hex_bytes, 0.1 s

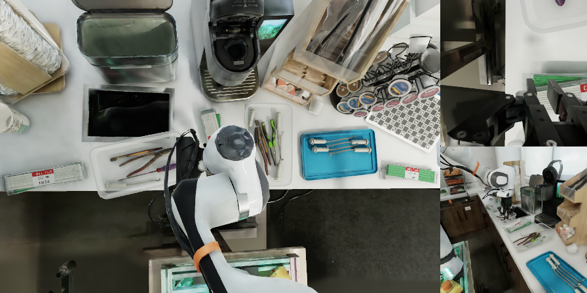R 99 787 -26, 0 98 -19, 2 19 98, 21. Camera 891, 16 98 6, 99 -16 0

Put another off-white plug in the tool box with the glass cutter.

7428147FE7F67FD802C1D
